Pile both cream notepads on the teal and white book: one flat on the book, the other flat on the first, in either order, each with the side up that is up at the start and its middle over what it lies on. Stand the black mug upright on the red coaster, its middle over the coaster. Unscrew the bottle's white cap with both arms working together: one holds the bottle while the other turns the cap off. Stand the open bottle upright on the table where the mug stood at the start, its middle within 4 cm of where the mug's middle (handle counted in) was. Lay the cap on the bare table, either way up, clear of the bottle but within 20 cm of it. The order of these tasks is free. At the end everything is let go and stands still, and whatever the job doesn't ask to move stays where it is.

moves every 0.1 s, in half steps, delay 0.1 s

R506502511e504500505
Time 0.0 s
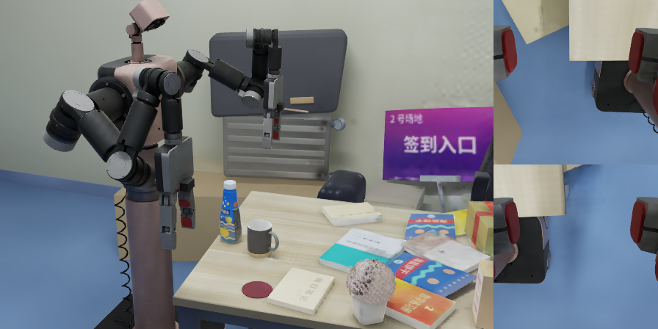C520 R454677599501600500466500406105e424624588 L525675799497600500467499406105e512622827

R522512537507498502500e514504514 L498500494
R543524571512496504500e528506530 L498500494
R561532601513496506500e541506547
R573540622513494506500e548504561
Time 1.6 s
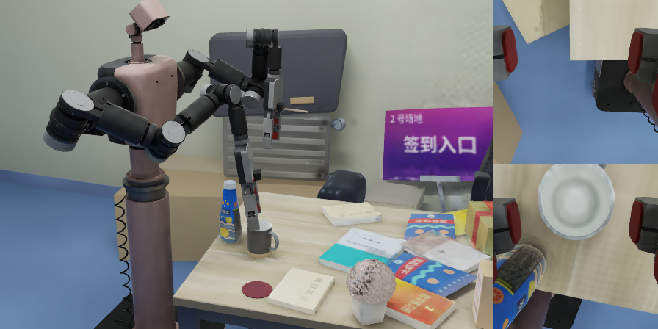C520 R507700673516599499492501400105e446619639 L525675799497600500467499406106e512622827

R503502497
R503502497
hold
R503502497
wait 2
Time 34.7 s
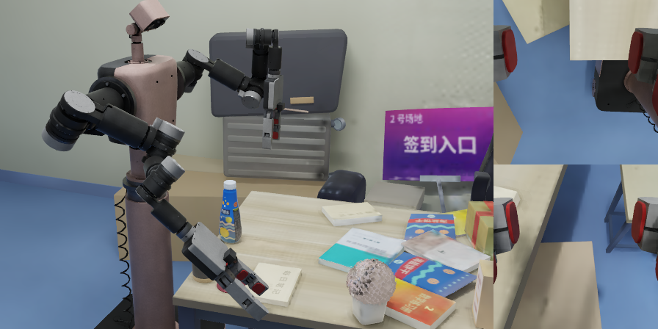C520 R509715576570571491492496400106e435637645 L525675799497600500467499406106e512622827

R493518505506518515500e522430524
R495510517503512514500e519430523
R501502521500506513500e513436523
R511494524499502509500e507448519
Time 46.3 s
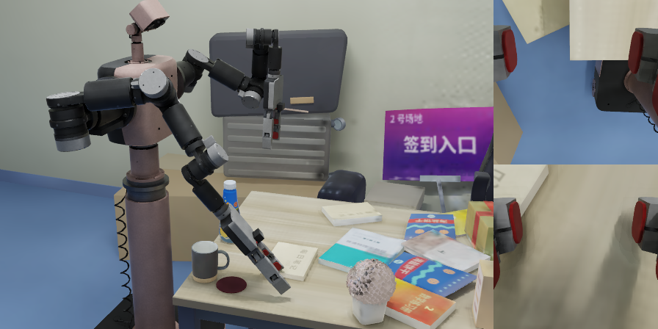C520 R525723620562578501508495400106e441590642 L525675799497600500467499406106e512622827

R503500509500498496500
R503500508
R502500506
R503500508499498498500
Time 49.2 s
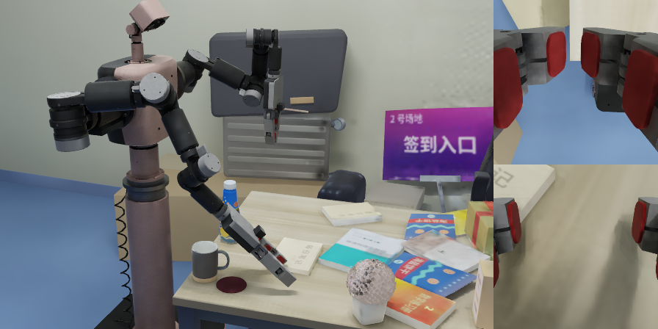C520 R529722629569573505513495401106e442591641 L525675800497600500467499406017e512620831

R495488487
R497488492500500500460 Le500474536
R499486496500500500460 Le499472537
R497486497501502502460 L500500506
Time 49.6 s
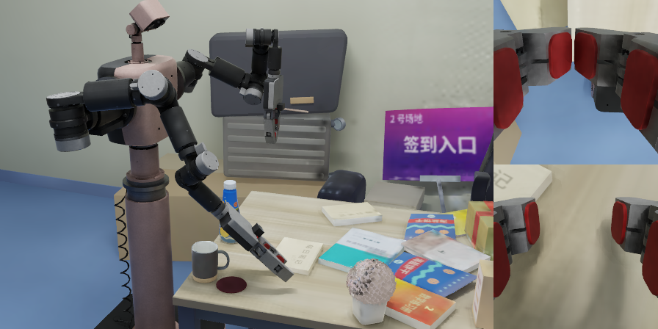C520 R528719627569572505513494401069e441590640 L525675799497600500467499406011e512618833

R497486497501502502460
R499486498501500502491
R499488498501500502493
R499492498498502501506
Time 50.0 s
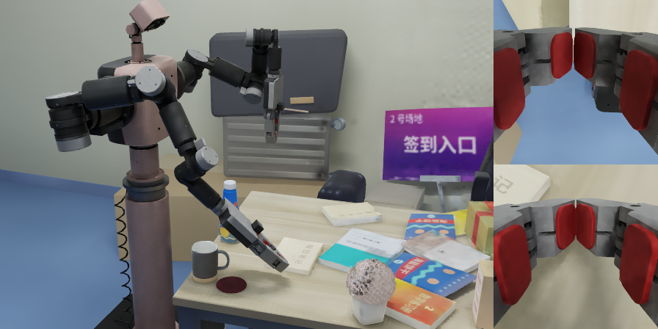C520 R528716626569573505513495401013e441587640 L525675799497600500467499406012e512617835

R499494498
R497494499e497488491 Le500490513
R499492498e498488488 Le500490513
R499492498
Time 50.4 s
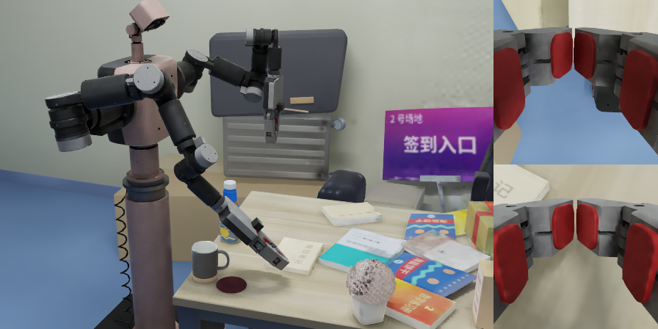C520 R528714626569572504513494401012e440585640 L525675799497600500467499406012e512616836

R499494498
R499496498
R500496500
R499496498
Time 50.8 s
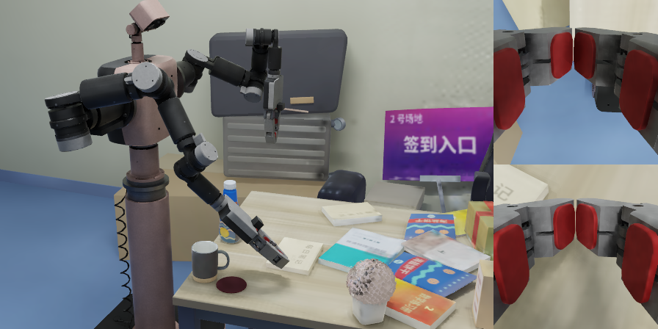C520 R528713626569572504513494401012e440584639 L525675799497600500467499406012e512616836

R497496499
R497496499
R499496498
R500496500
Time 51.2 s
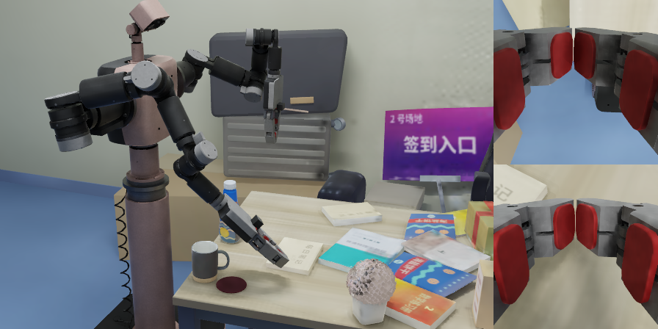C520 R528712625569572504513494401012e439583639 L525675799497600500467499406012e512616836

R499496498
R499496498
R499496498
R499496498
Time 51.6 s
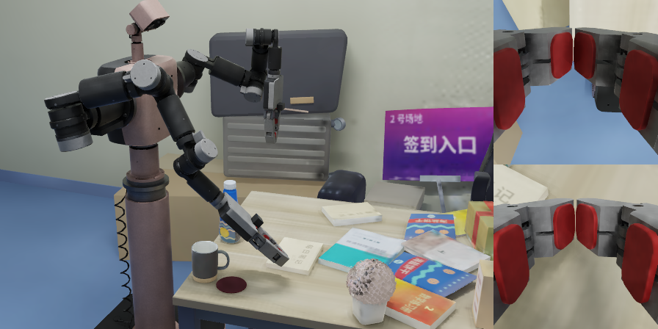C520 R528711625569572504513494401012e439582639 L525675799497600500467499406012e512616837

hold
hold
hold
hold
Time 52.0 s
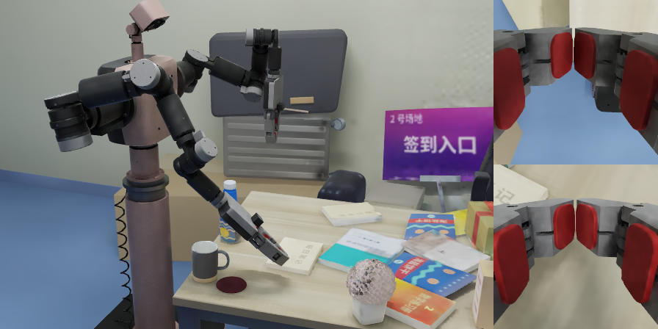C520 R527711625569572504513494401012e439582639 L525675799497600500467499406012e512616837

hold
hold
hold
R502506510504498500500e503504490
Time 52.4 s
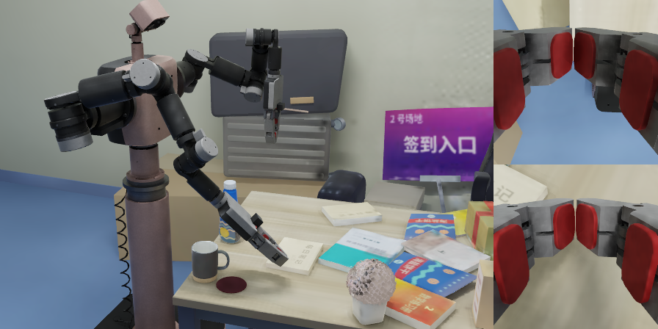C520 R527711625568573504512494401012e439582639 L525675799497600500467499406012e512616837

R504520533512496498500e508518476
R508532550517496494500e513538461
R511538553519496489500e517554447
R516532537520500484500e514566439
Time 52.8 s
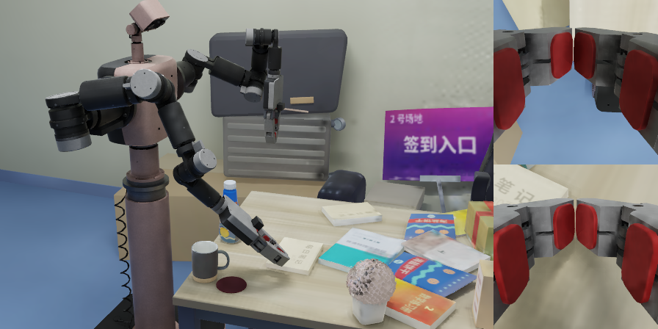C520 R529715633571569513516503401012e441587633 L525675799497600500467499406012e512616837

R517528511515504484500e508570442
R516524486509508484500e502566448
R512518470505510485500e500556460
R506512476501506491500e497536475
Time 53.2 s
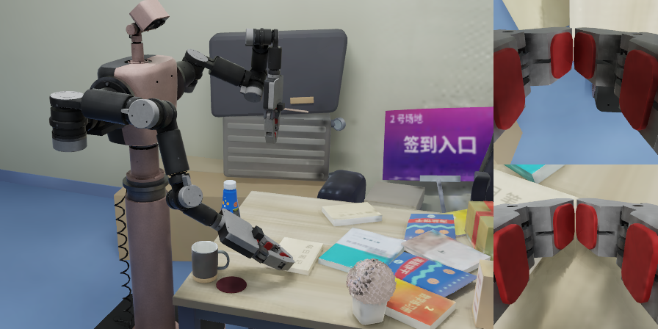C520 R533720634580558517514510401012e442600622 L525675799497600500467499406012e512616837

R500508489e498514490
hold
hold
hold
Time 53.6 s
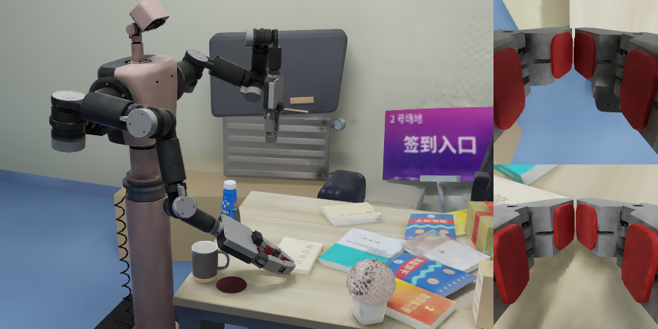C520 R534721632582556516512510401012e442604619 L525675799497600500467499406012e512616836

hold
L500502494e499502498
L504510475494500500500e500508496
L508522452488500502500e499520492
L511532432486498503500e499528485
L517538413481498501500e497536480
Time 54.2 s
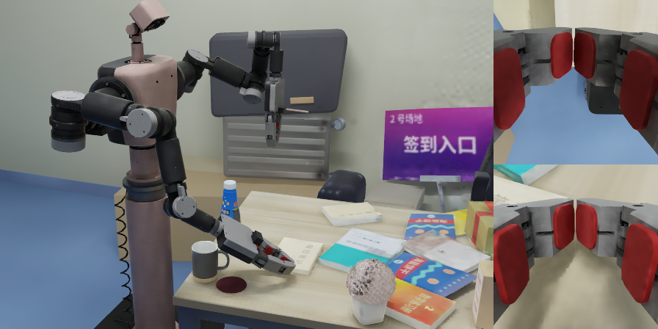C520 R534721632582556516512510401012e442604619 L526679792497600494467493406012e512619835

L525546395477498500500e494546479
L530552385474496499500e491552476
L539556379473496497500e486558473
L548560376474498493500e481562471
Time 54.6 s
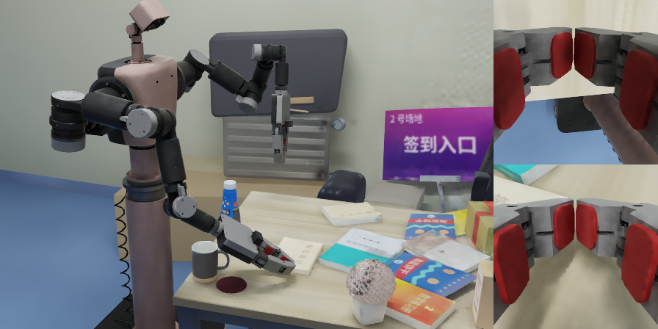C520 R534721632582556516512510401012e442604619 L533688768498597475469476408012e510629830

L557562377472496489500e474566471
L559566382474496486500e468570471
L562566390476498481500e461572470
L563564400479498478500e455570470
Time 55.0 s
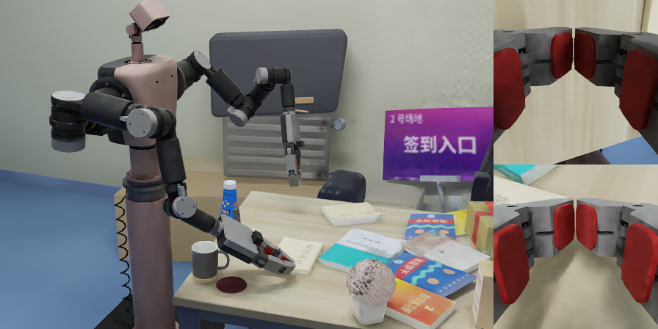C520 R534721632582556516512510401012e442604619 L547702741509589456467461414012e504643824

L561564410480498475500e448568470
L556562420483502472500e443566472
L545556432489504470500e439560473
L537548439490504467500e435556475
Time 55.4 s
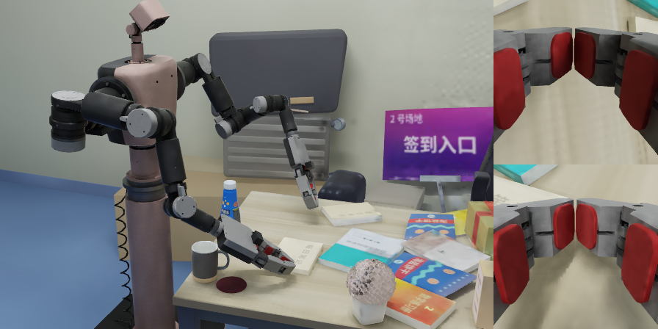C520 R534721632582556516512510401012e442604619 L561714722527578444457458420012e493657818

L524542444492506467500e432552478
L511534449495508468500e432544478
L499526451496510467500e433538480
L490518455497510469500e434532484
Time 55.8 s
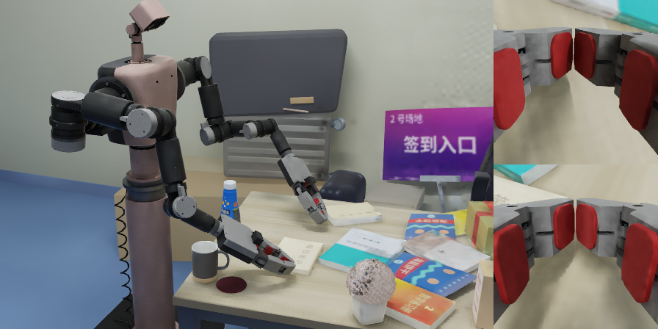C520 R534721632582556516512510401012e442604619 L567721710543566438443467425012e479668813

L478512457498512471500e439526484
L472506459499512473500e442520487
L469504462500512477500e451516488
L469498467499510479500e458512490
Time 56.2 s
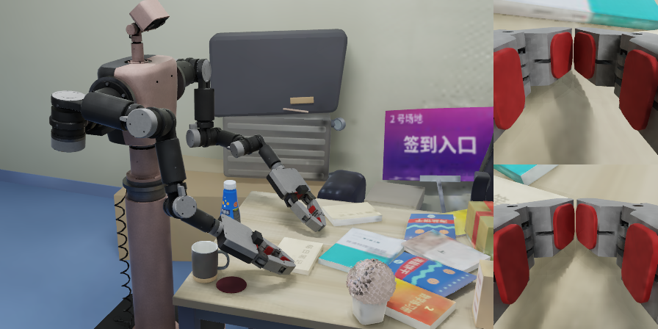C520 R534721632582556516512510401012e442604619 L563723700551554433430481431012e466673810

L471498474499508485500e466508493
L478498480500506489500e476504494
L487498488500502494500e486502497
L495500498e495500498
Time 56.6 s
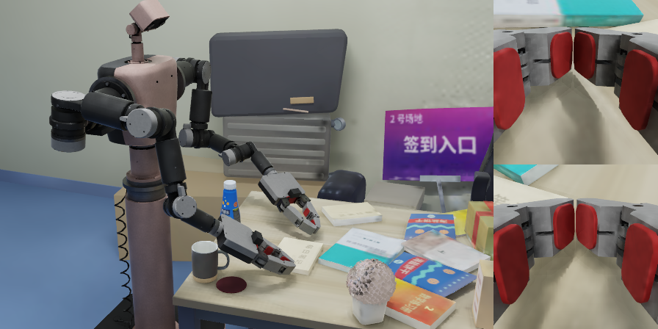C520 R534721632582556516512510401012e442604619 L558722695553548430424489435012e459675808

L498502501
hold
hold
hold
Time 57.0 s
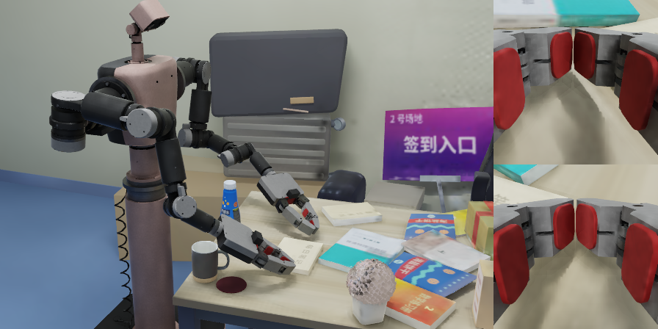C520 R534721632582556516512510401012e442604619 L558722694553547430424489436012e458675808

hold
R501502502 L499502498
L499504498
R501504502 L499504498
R501504502 L499504498
R501504502 L499504498
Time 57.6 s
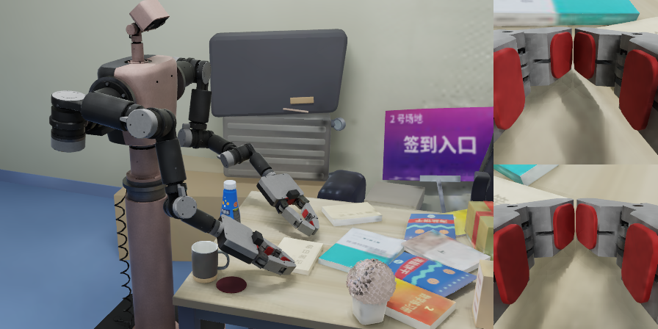C520 R534721632582555516512510401012e442604619 L557723694553547430424489436012e458675808

R501506504 L499504498
R501506504 L499504498
R499506503 L499506498
R499504503 L499506498
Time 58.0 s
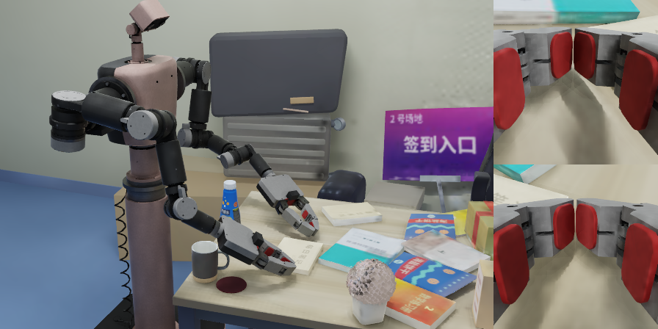C520 R534722633582555516512510401012e442605619 L557724694553547430424489436012e458675807

R501504504 L499504498
R501506504 L499504496
R501506502 L499504496
R501504502 L499504498
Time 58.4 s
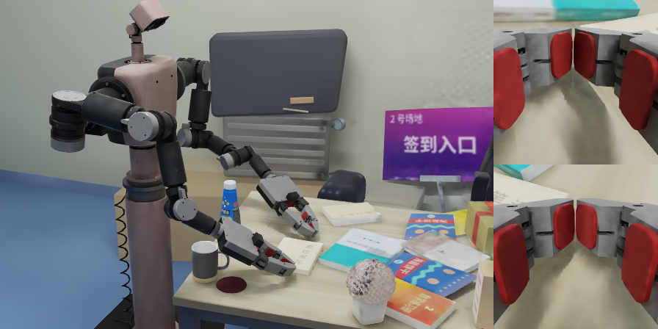C520 R534723633582555516512510401012e442606620 L557725693553547430424489436012e458675807

R501504504 L499504498
R501506502 L499506498
R501504502 L499504498
R501504502 L500504500
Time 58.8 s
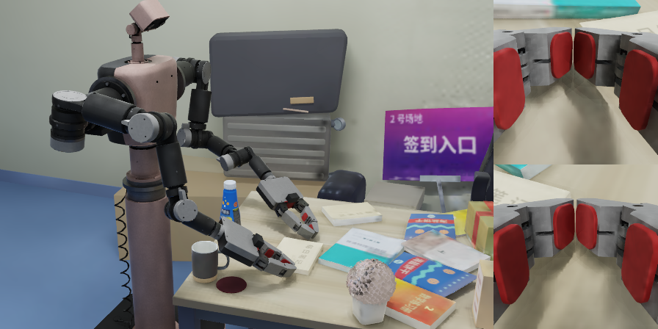C520 R535724634582555516512510401012e442607620 L557725693553547430424489436012e457674806

R501506502 L500504500
R500506500 L499504498
R500504500 L499506498
R500506500 L500506500
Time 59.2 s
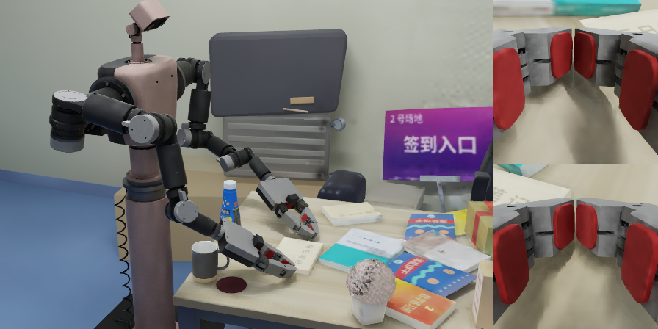C520 R535725634582555516512510401012e442608620 L557726693553547430424489436012e457674806

hold
R501504502 L500502500
R500500500 L500500500
R500500500
